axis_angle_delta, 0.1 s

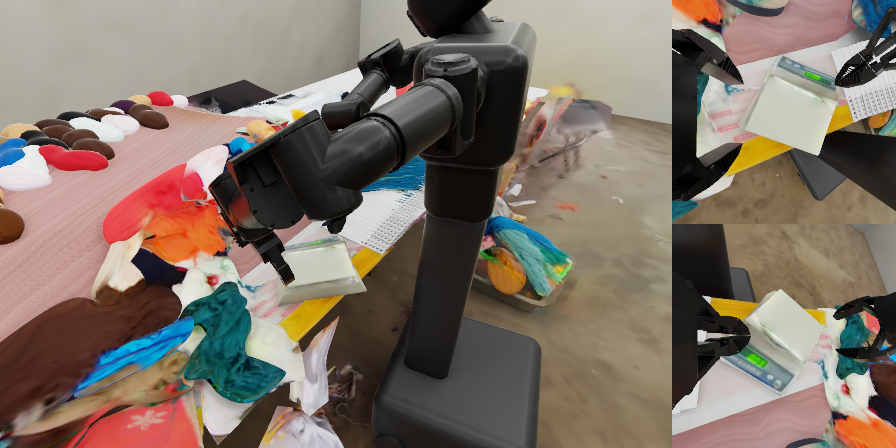R 282 71 91, -12 52 -84, 95 -19 -26, 0. L 325 291 88, -7 -31 -95, -86 50 -10, 94. Camera -113 920 736, 35 -75 -56, -91 -42 0

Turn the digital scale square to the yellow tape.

right position: 1.5 -0.4 -0.2; rotation: -0.11 -0.65 0.75 2.7
left position: -1.0 0.4 0.0; rotation: -0.11 0.18 0.98 2.6; gripper: 9.4
